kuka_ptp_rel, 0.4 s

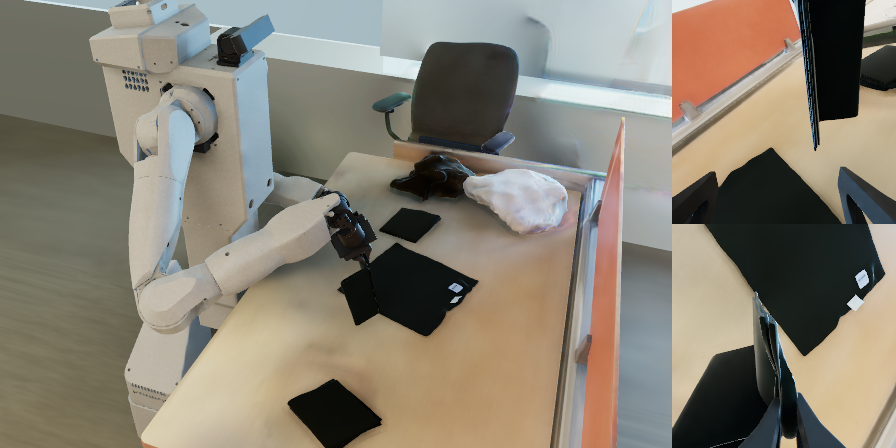R joints -26 -51 33 121 21 -10 79, 489 -147 262, 22 42 -88, 76 49 42, 9. L joints -26 8 -9 -119 -18 -8 35, 420 23 165, 68 -73 -7, -70 -60 -39, 73. Camera 862 -1466 1298, -27 78 -56, 95 32 0

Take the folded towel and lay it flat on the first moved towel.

R: PTP_REL {A1 -1.79, A2 1.13, A3 2.75, A4 0.03, A5 0.40, A6 1.01, A7 -0.74}
R: GRIP(0.0)
L: PTP_REL {A1 0.83, A2 -1.94, A3 -1.61, A4 1.50, A5 1.06, A6 -0.19, A7 -0.30}
L: GRIP(78.1)
